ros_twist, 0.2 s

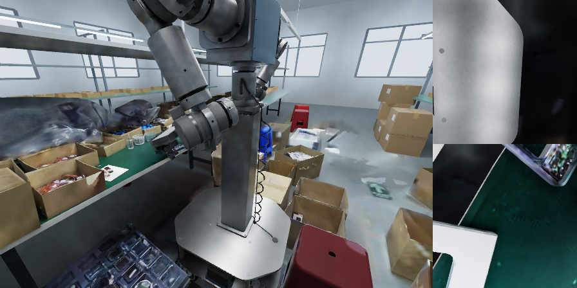R 353 -9 21, 7 0 -100, -96 26 -6, 66, tips -105 -36 152, -142 -110 148, -114 -125 150, -52 -80 42, -35 -101 42. L 270 99 40, -32 -34 -89, 69 56 -46, 77, tips -107 42 150, -139 122 147, -117 143 150, -47 83 40, -29 104 39. Camera -275 735 401, 45 -81 -37, -88 -48 0

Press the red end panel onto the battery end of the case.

right_twist: {linear: {x: 0.000, y: 0.000, z: 0.000}, angular: {x: 0.00, y: 0.00, z: 0.00}}
right_gripper: {position: 0.062}
right_thumb: {thumb_x: 0.000, thumb_y: 0.000, thumb_z: 0.000}
right_index: {index_x: 0.000, index_y: 0.000, index_z: 0.000}
right_middle: {middle_x: 0.000, middle_y: 0.000, middle_z: 0.000}
right_ring: {ring_x: 0.000, ring_y: 0.000, ring_z: 0.000}
right_little: {little_x: 0.000, little_y: 0.000, little_z: 0.000}
left_twist: {linear: {x: 0.004, y: -0.003, z: 0.001}, angular: {x: 0.00, y: 0.00, z: 0.00}}
left_gripper: {position: 0.075}
left_thumb: {thumb_x: 0.000, thumb_y: 0.000, thumb_z: 0.000}
left_index: {index_x: 0.000, index_y: 0.000, index_z: 0.000}
left_middle: {middle_x: 0.000, middle_y: 0.000, middle_z: 0.000}
left_ring: {ring_x: 0.000, ring_y: 0.000, ring_z: 0.000}
left_little: {little_x: 0.000, little_y: 0.000, little_z: 0.000}
